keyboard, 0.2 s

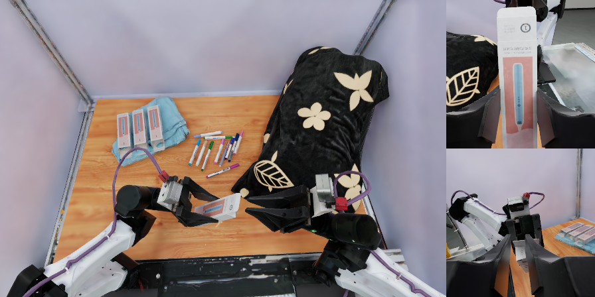R 70 518 154, -89 -41 22, 16 17 97, 19. L -13 629 171, 98 -14 -15, -16 -2 -99, 48. Camera 902, 1 87 49, 100 -1 0

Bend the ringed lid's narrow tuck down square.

R> d4 r8 w1 k14 e2 l5 z9 L> x11
